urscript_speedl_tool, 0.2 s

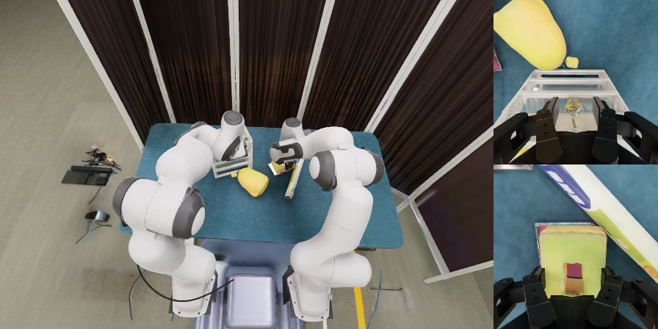R 211 1189 773, 0 100 1, 37 1 -93, 58. L -64 1007 696, -7 98 19, -95 -1 -31, 42. Camera 1241, 1 84 54, 100 -1 0

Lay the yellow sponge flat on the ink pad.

speedl(in_tool([0.000, -0.001, 0.002, -0.01, 0.00, 0.02]), a=5) # right
rq_move(202) # right
speedl(in_tool([0.000, 0.000, 0.000, 0.00, 0.00, 0.00]), a=5) # left
rq_move(129) # left
